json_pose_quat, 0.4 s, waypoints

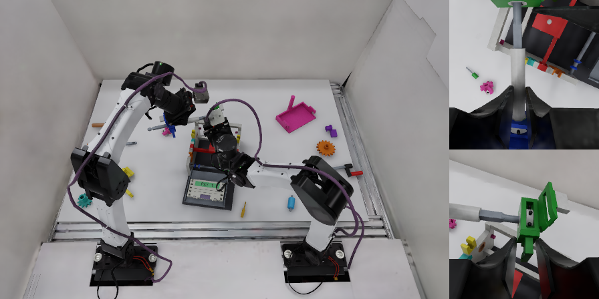R 397 7 203, 97 25 -3, 25 -94 21, 22. L 397 112 224, 24 -53 -81, -96 -26 -12, 16. Camera -170 -14 946, 53 -1 -85, -1 -100 0
{"right": {"position": [0.397, 0.007, 0.203], "rotation": [0.014, -0.699, -0.167, -0.696], "gripper": 0.022}, "left": {"position": [0.397, 0.112, 0.224], "rotation": [0.138, 0.745, -0.594, 0.272], "gripper": 0.016}}

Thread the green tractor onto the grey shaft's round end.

{"right": {"position": [0.394, 0.016, 0.204], "rotation": [0.021, -0.700, -0.165, -0.695], "gripper": 0.000}, "left": {"position": [0.398, 0.111, 0.224], "gripper": 0.000}}
